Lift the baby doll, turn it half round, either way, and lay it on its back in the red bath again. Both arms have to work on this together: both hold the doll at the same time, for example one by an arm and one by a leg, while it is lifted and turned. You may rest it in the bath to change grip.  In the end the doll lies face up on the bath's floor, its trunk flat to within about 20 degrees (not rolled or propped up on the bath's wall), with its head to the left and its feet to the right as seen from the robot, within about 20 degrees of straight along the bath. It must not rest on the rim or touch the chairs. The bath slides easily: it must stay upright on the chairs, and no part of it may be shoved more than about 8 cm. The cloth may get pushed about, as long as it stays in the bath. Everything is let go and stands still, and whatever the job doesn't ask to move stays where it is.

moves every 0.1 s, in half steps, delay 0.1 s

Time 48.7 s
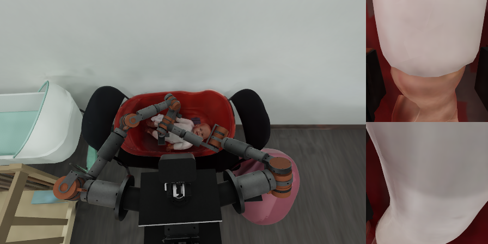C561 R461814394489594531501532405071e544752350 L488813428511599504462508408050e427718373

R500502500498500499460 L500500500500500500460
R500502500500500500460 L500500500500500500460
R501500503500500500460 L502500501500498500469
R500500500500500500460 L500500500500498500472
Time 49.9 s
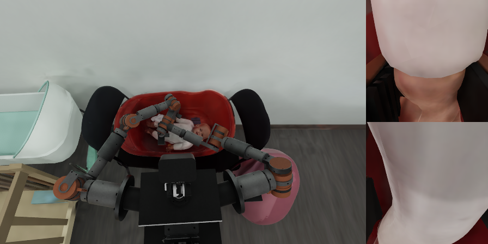C561 R461814394489594531500531405060e544751350 L487813428510599504461508408027e427718373

R500476500501498498490 L499478502
R500458500 L501458503
R499444502 L502444501
R501428494502488501490 L492424503503492499490
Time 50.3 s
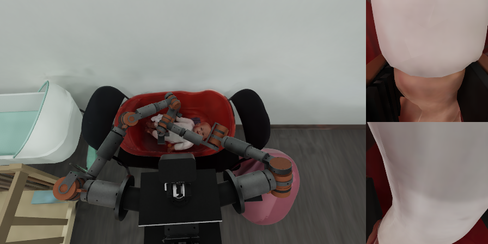C561 R462809393490595530501531405060e544749352 L488807428510599503462507408027e426712374

R504416484502480501490 L482412500504482502490
R510410476502470501490 L471400499503476504490
R514404469502464501490 L466396496504468502490
R517408468503462499490 L465398493505466503490
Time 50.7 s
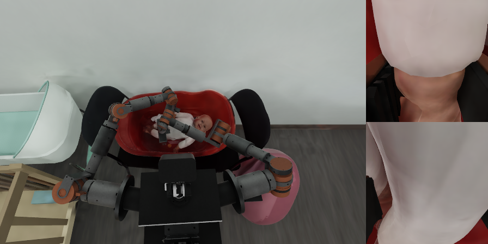C561 R463790388485595528517530406060e547747356 L483789426508600506479508403027e419694376

R519412469502462501490 L464402490504466505490
R522418471502462501490e529462547 L466410487504466505490
R526426473503462499490e531456548 L466418482502464505490
R530430477503462499490 L470422480502464505490
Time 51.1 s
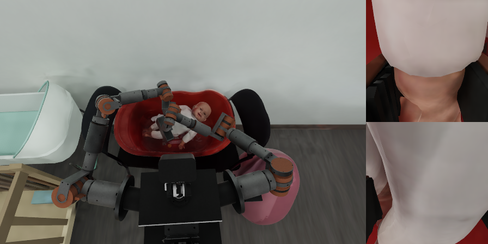C561 R467774381478595523541530414060e551742363 L476771423503599510502510400027e413676374

R529436475502462501490 L474428477503466504490
R531442476502462501490 L473434474503466504490
R534446479503462499490e530466534 L474440473502464505490
R534452482503462499490e532464533 L477444470502464505490
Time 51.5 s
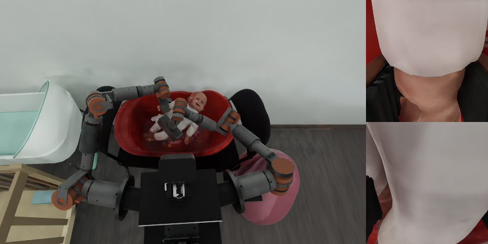C561 R474760374472595517564531430060e556736369 L470756418496599510531511405027e410662369

R539454486503462499490 L480446469501466503490
R538456488502464501490 L481448467501466503490
R537458490502462501490 L482452466500464504490
R539462491503462499490 L486456466500464504490
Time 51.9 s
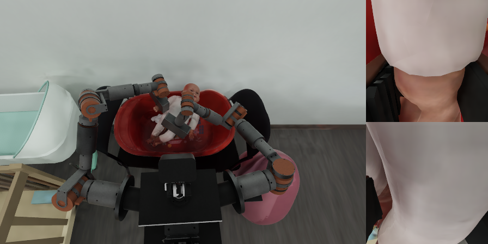C561 R482749369468594507583532455060e563730376 L464743409490599508559512420027e409650362

R539464494503464499490 L489458465499466502490
R539464498501462498490e537466524 L491458461499466502490
R539464503501462498490e539462525 L494460463498466504490
R541466508503464499490 L496462464498464504490
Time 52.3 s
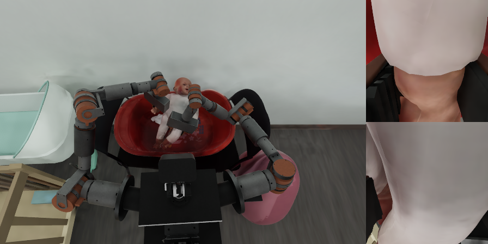C561 R491741368468595499593531481060e569724380 L462734401486599503578513439027e410643356

R539470507502464501490 L499464463499464502490
R522484505500480500490 L500480482499480502490e497492494
R505496503 L499496497e495504506
L500502500
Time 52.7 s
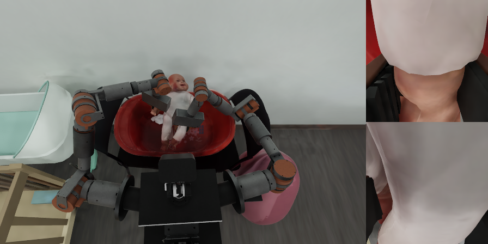C561 R497736368469595493595531500060e574721383 L462728395484599499588514456026e412640352

hold
hold
R511498506500488500490 L501496489500490500490
R522496509503476499490 L502494479500478500490
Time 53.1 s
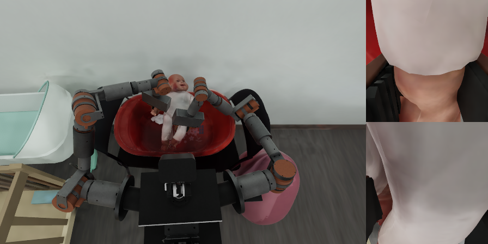C561 R498736369469595492595531502060e575720383 L462729395484599498589514458026e411640353

R524496510503476499490 L501494476498478499490
R523498512500476500490 L503494477497478501490
R525500513500474500490e535482511 L505496478497476501490
R525500513501476498490e536476512 L508498477498478499490e498498499
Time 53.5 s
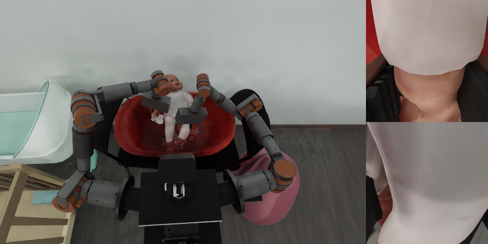C561 R502735370471595488593531518060e578720384 L462728390484599494595514472026e412638351

R525500518501476498490 L508498480498478499490e496500503
R522500518501476498490 L508498480497476501490
R522500518501474498490 L508498480497476501490
R513500509500486500490 L506498489500486500490
